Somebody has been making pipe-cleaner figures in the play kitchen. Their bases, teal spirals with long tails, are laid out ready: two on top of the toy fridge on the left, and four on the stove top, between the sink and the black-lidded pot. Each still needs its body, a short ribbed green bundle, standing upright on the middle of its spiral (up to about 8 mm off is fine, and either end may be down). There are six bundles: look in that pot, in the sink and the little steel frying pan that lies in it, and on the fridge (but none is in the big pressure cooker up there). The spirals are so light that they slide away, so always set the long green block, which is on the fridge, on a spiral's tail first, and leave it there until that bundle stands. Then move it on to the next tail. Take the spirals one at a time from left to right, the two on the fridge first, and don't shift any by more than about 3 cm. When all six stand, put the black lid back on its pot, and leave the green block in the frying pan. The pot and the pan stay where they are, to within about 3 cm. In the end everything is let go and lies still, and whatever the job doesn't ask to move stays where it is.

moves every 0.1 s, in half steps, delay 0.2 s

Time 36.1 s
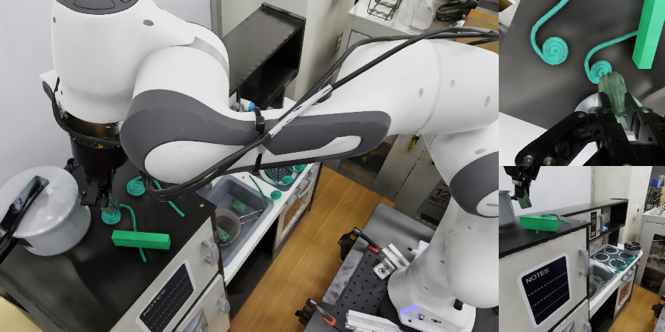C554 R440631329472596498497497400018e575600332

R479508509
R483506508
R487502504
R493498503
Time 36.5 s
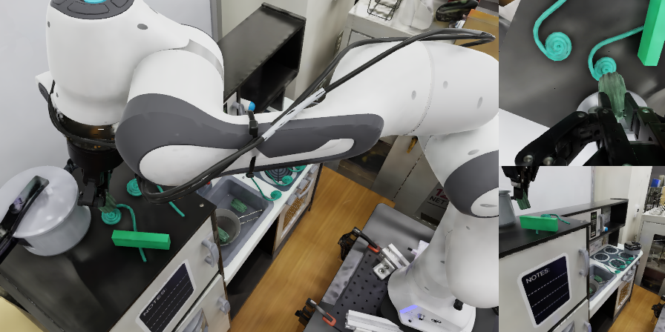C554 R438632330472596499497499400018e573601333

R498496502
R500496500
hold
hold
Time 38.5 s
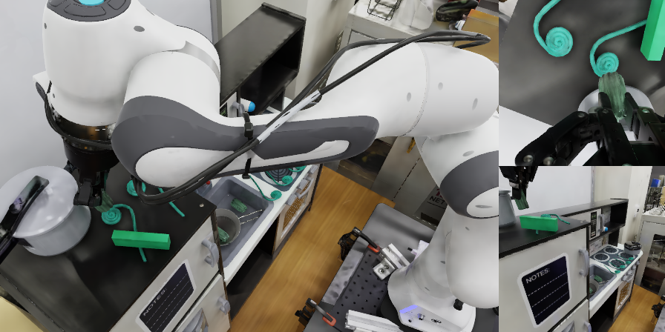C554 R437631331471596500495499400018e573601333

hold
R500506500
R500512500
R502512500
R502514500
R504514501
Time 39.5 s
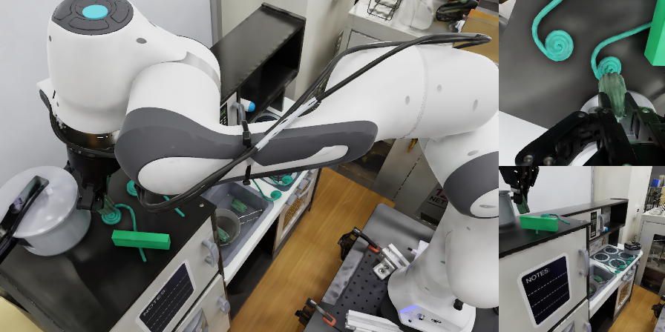C554 R437635331471596501495499400018e574601332

R504510499
R502508498
R502504498
hold
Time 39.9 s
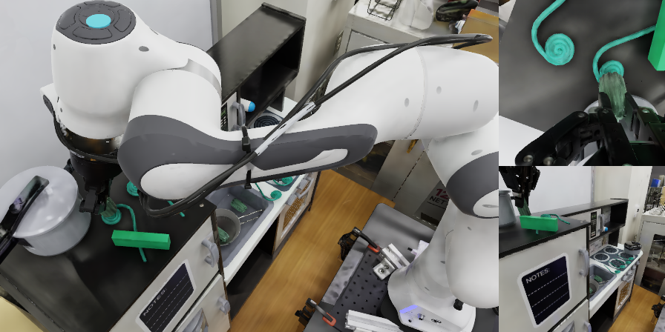C554 R437637331471596501495500400018e574600332

hold
hold
R503498496
R501500494
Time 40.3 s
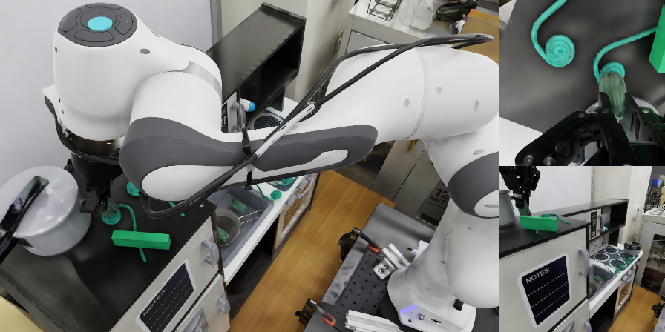C554 R438637331471596501495500400018e575600332

R501500494
R501500496
hold
hold
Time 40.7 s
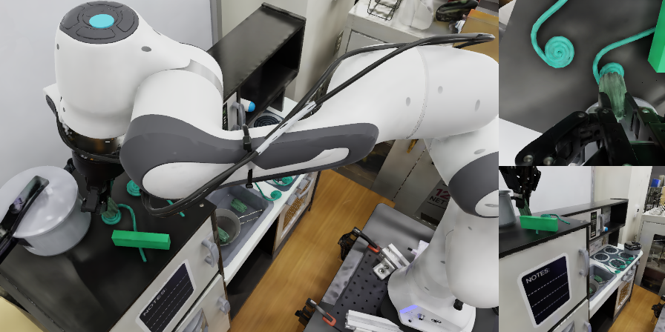C554 R438637331471596500495499400018e575600332

hold
R498500500500498500515
R498500500500498500515
R500500500500498500515
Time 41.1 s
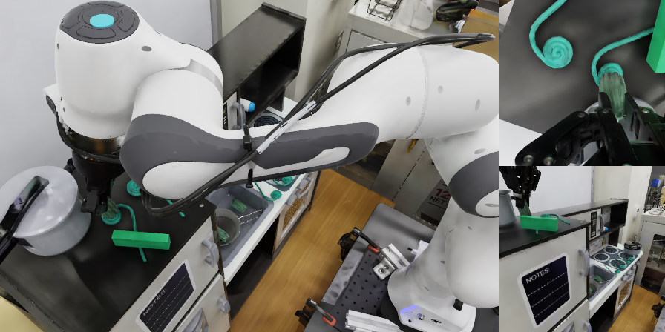C554 R438637331471596500495498400018e575600332

R500500500500498500508
hold
hold
hold
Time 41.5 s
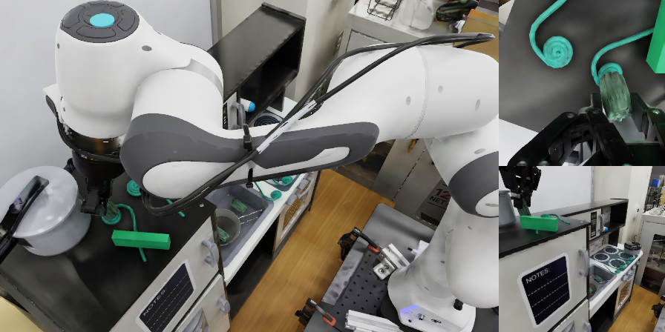C554 R438637331471596500496498400033e575600332

hold
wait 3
R498500500500500500515
R498500500500500500515
R498500500500500500513
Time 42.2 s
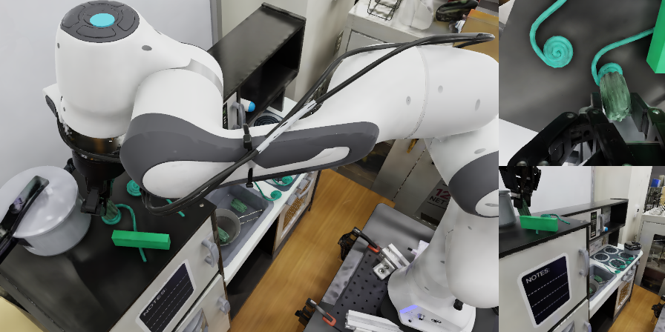C554 R438637331471596500496498400035e575600332

hold
hold
hold
hold
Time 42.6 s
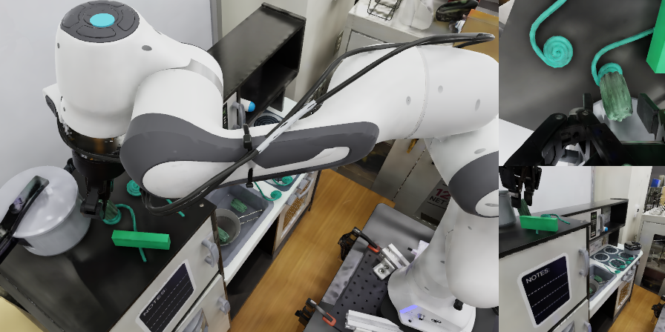C554 R438637331471596500496498400048e575600332

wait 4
R500488500
R502476500
R506452501
R510434501
R534436485501502490500
R555444467500502484500
R545464468500502486500
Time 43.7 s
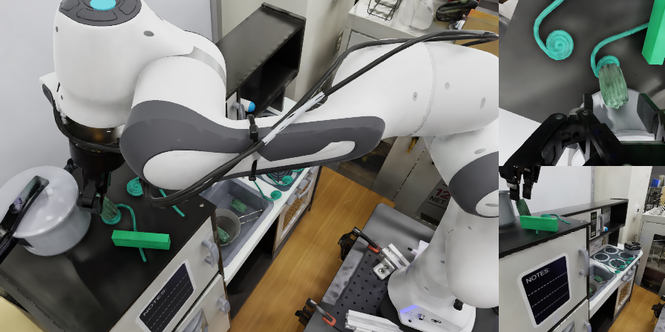C554 R439630330470596500496498400048e575600332

R546488460502504484500
R546506460503508482500
R548516460503508480500
R538512471504508484500
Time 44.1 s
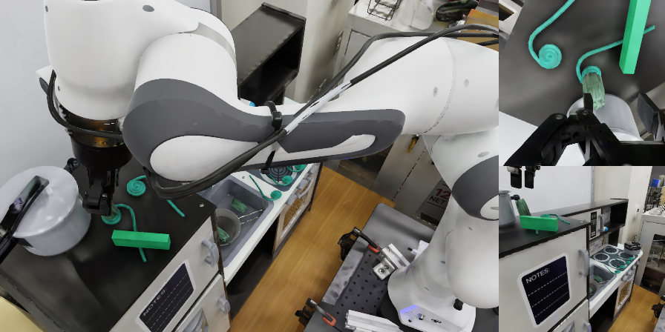C554 R446627324477597498498498400048e575600331

R533514482504508488500
R527518492506508489500
R525522497505508491500
R525524497505508491500
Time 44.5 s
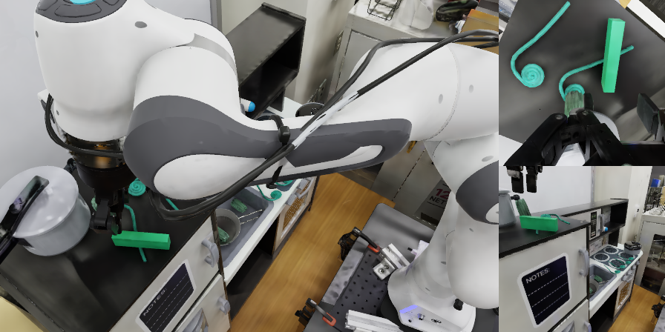C554 R450629319482598498498498400048e575600330

R525522497505508491500
R525520497505508491500
R525518495505508493500
R525518495505508493500
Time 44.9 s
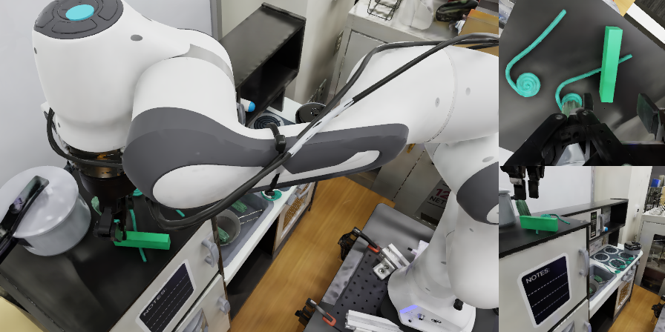C554 R451632318485599498497498400048e575600330

R525514497505508493500
R522508501505508495500
R520502503505508497500
R518500503505508497500
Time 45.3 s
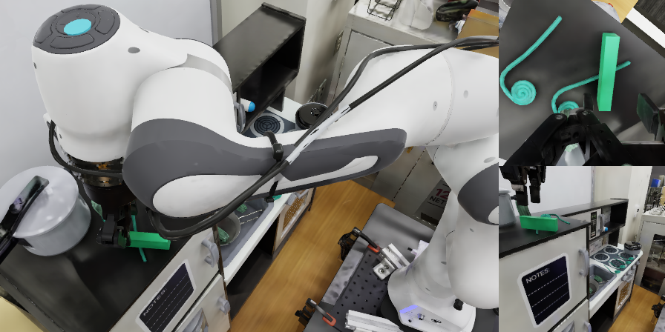C554 R452634317487599498497498400048e575600329

R518500505505508497500
R518500505505508497500
R516500504505506497500
R512500504504504499500
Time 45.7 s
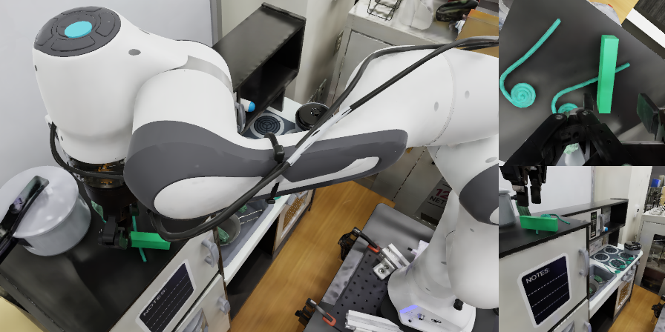C554 R452634317488599499495498400048e576599329

R505500505
R501500504
R499500504
hold
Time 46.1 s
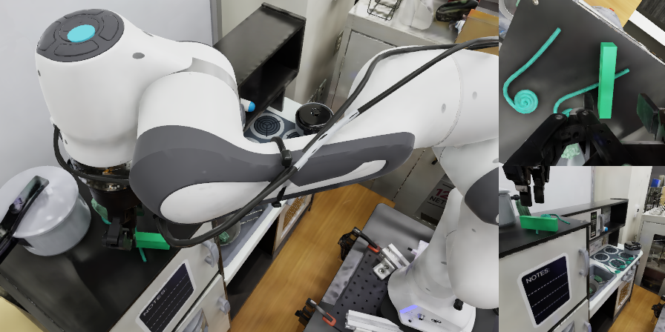C554 R454634317488599501494500400048e577599329

hold
hold
hold
R498512498
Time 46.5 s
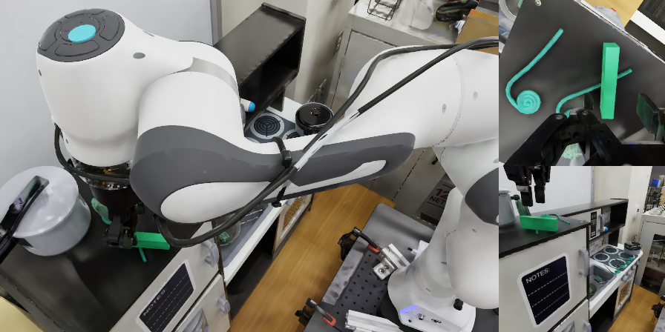C554 R454634318488599501493500400048e577599329

R496526497500496500500
R496534497
R494536499
R494532499
R496520499
R496514499
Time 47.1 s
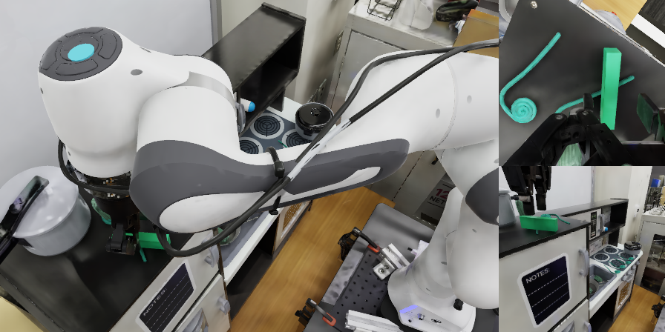C554 R454640317490600501494501400048e577599329

R496512499
R494514499
R494518499
R494516499
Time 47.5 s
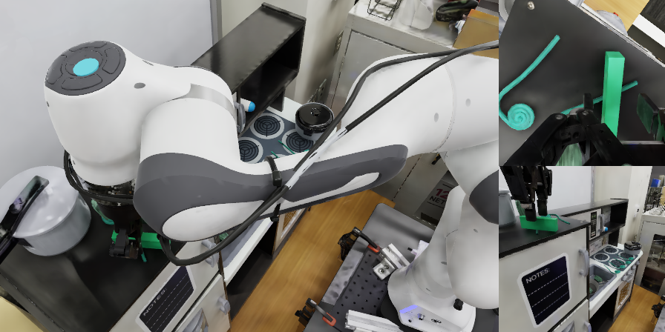C554 R455642317490600502494501400048e578598329

R494510499497496504500
R494504499497496504500
R492500499497496506500
R492498499497496506500
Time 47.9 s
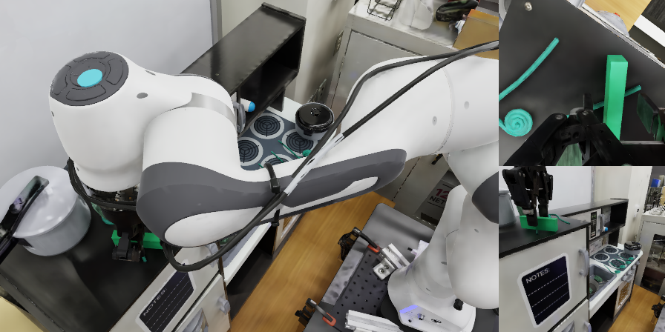C554 R455645318491600502494502400048e579598328

R492498499497496506500
R496498499
hold
hold
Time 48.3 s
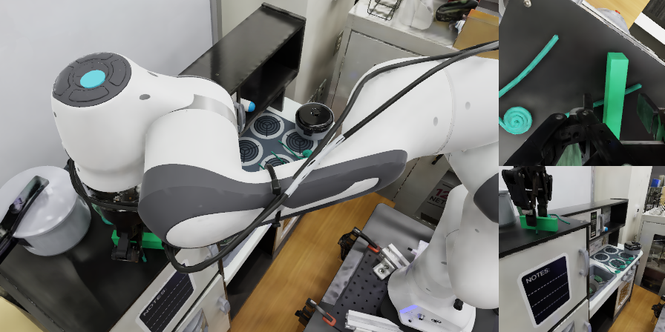C554 R454645318489599502494502400048e579598328

hold
hold
hold
hold
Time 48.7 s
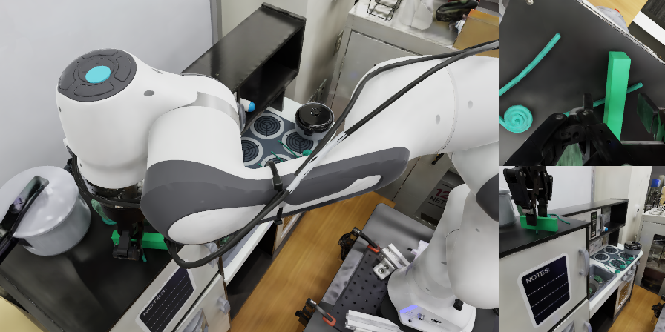C554 R454644318488599501495501400048e580597328

hold
R498500498500500500460
R498500498500500500460
R498500500500500500460
R498500500500502500464
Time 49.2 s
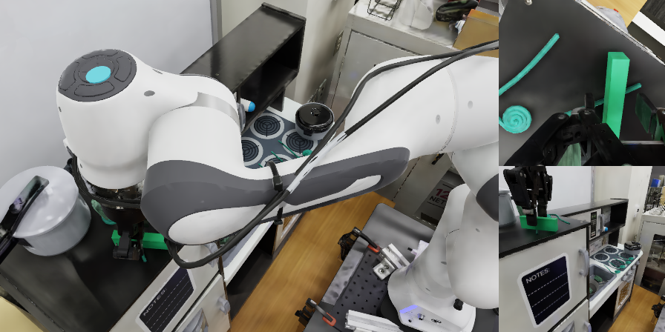C554 R454644317488599501495500400036e580597328

R498500500500502500473
R498500500500502500482
R498500500500502500485
R498500500500502500485
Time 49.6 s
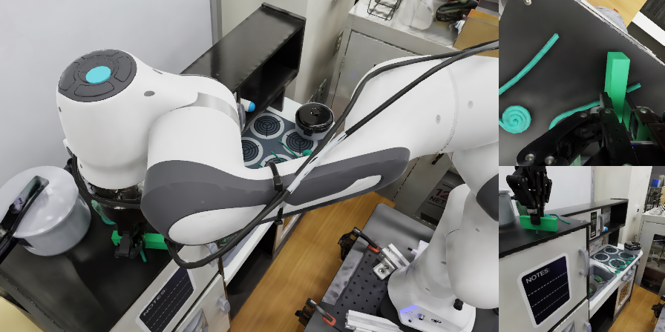C554 R454644317488599501495500400015e580597328

R498500500500502500485
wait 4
R498482500
R498464500
R511440522500488500490
